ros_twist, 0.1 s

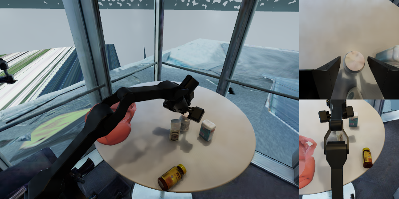R 613 -114 104, 61 2 -79, 3 -100 -1, 55. Camera 67 -365 561, 63 56 -54, 66 -75 -1

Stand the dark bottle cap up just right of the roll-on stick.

twist: {linear: {x: -0.167, y: -0.060, z: 0.142}, angular: {x: -0.01, y: 0.36, z: -0.20}}
gripper: {position: 0.056}
